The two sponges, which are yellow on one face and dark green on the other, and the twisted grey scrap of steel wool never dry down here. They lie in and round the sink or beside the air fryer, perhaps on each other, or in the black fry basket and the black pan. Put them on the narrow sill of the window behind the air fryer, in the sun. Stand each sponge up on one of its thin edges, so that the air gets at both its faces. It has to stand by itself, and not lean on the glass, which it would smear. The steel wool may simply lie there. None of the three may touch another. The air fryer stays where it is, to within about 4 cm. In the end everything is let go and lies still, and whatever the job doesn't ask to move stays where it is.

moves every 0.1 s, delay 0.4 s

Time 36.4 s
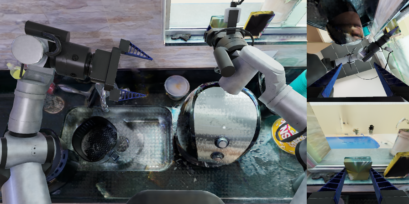C563 R557629397501526597600499499087e592606273 L494614328594534494520461590103e413623279

R498498459
R498499456
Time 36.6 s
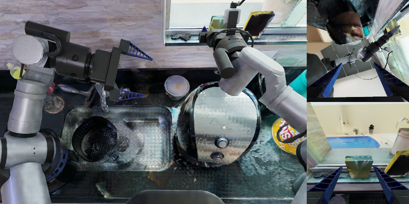C563 R557629394501526596600500499102e594606272 L494614328594534494520461590103e413623278

R498499466
R498499477
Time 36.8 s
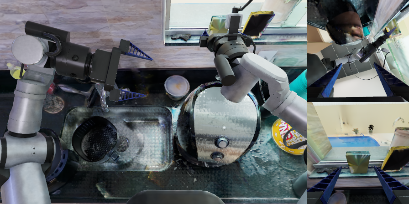C563 R557629387501526596600500499102e598606269 L494614328594534494520461590103e413623278

R499498489
R500498497
